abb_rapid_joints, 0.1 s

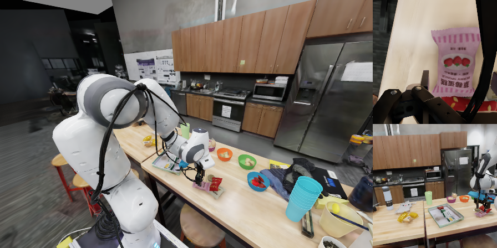R joints -10 -10 -6 -162 -4 153 66, 357 -103 61, 0 -1 -100, 98 18 -1, 74. Camera -127 -335 701, 75 49 -44, 52 -85 -5
MoveAbsJ [-10.3,-10.4,-6.0,-161.6,-3.7,153.0,66.2], vmax, fine, tool0;
g_MoveTo 73.9;

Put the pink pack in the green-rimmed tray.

MoveAbsJ [-9.6,-3.5,-6.1,-161.9,-1.4,159.9,65.0], vmax, fine, tool0;
